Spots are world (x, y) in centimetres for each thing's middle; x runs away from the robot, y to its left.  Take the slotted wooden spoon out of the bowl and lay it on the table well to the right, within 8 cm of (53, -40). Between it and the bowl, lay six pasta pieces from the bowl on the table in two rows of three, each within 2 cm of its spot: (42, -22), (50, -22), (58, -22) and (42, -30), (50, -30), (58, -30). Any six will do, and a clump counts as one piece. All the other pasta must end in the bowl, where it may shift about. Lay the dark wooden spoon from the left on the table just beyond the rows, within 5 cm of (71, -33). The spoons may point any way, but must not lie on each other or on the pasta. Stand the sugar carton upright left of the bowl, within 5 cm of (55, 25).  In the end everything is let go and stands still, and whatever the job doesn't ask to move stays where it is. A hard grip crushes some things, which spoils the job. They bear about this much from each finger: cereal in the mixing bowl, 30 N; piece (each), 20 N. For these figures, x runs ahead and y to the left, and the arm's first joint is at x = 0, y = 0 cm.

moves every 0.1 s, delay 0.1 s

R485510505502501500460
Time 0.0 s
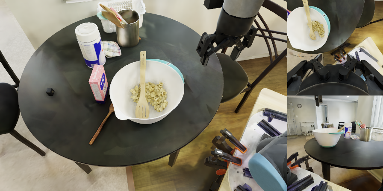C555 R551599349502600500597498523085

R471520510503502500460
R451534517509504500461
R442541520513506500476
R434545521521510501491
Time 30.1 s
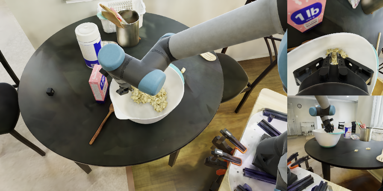C555 R485658375515592535562463569016

R498495500
R498495500
R498495500
R498495500
R498496500
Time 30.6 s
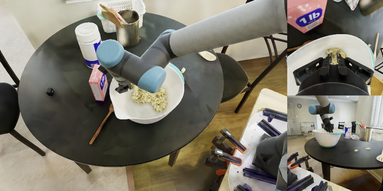C555 R485656374515592536562463569016

R499498500
hold
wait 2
R506487505
R512475511
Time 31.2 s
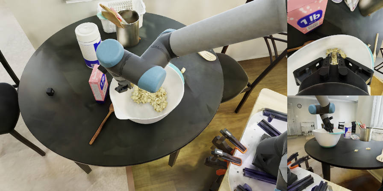C555 R485655375515592536562463569016

R528462524498501501500
R540460533497502501500
R552461541494504503500
R554466543493505504500
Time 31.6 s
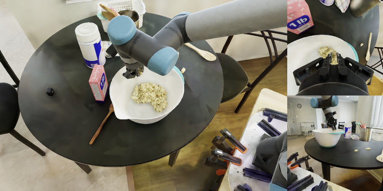C555 R495642383514593534564466569016

R557480546490508507500
R559491547488509507500
R559510546486511508500
R558522545486511507500
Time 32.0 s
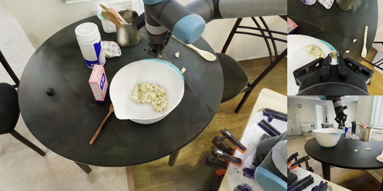C555 R515634400509597521573479566016

R555536543487510507500
R553542541488509505500
R551548539490507504500
R550550538493505502500
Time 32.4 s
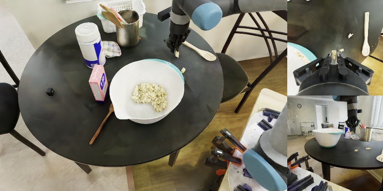C555 R535645415502600506581495558016

R549553538496503501500
R548554537497502501500
R542555532
R537555528
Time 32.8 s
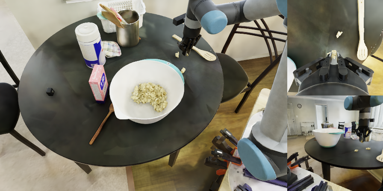C555 R552663429500600501584499555016

R522546515
R512536507
R503520499
R502512499
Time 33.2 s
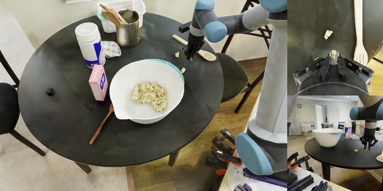C555 R559676435500600501584500554016

R501506498499500500510
R501506498499500500510
R501505498499500500510
R501505498
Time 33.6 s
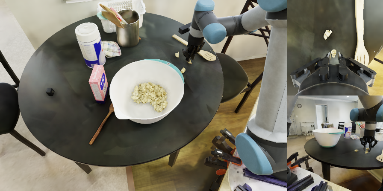C555 R559678435500600501584500554026

R501503499
R501502499
hold
hold
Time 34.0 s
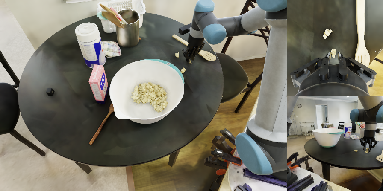C555 R560679435500600500584500555026

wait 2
R497485496
R494469493
R482451479501500499500
R472444469
R463441459502502497500
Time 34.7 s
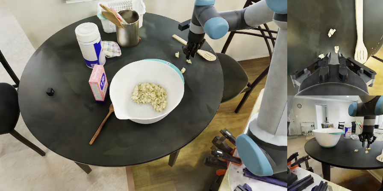C555 R556668430500600500584500554026

R462443457502504497500
R459447454503506495500
R458449453504506494500
R456455450505507493500
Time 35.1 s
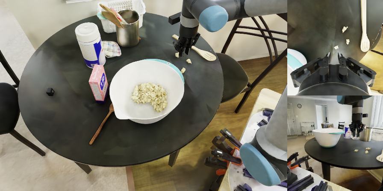C555 R542649414505600501586495550026

R455459447505507493500
R452472445505506494500
R450482443504505494500
R452507445504504496500
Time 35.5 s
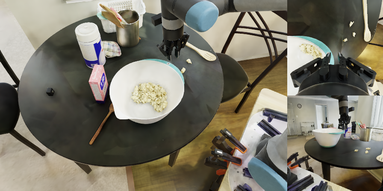C555 R526638395515599505589485543026

R455523448503504497500
R462544455502502499500
R465552459
R478553472
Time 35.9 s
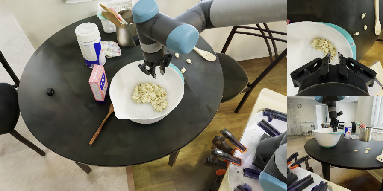C555 R510648377518598507590480538026

R487546482
R496526493
R498511496
hold
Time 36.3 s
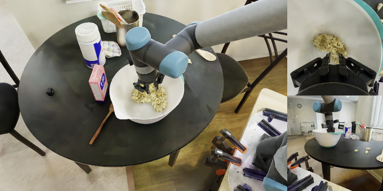C555 R506662371518598508590480539026

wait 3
R501511500
R504523501
R505528502
R505524502
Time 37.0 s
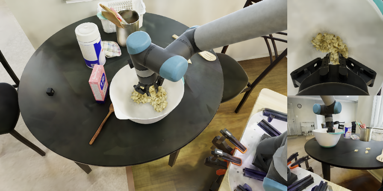C555 R506667371518598508590480539026

R503513502
R502506501
hold
hold
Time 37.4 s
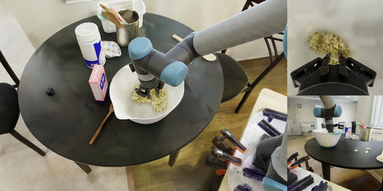C555 R507671372518598508590480539026

R501501501500500500492
R500501501500500500492
R500501500500500500492
hold
hold
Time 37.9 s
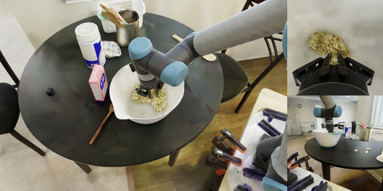C555 R507672372518598508590480539018

hold
R499487499
R498474499
R496459499
R495454499
R496467499
